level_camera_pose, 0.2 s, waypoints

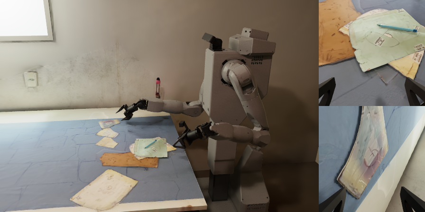R -311 826 2031, -84 53 7, -53 -84 6, 69. L 107 772 1488, -77 54 33, 39 0 92, 90. Base. Head 0 60. Camera 884, 0 34 94, 100 0 0
R422706758416553507447416506069 L527693622423554533539500592090 B500500500 E500500

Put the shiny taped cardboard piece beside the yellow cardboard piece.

R424702758415553507448415506070
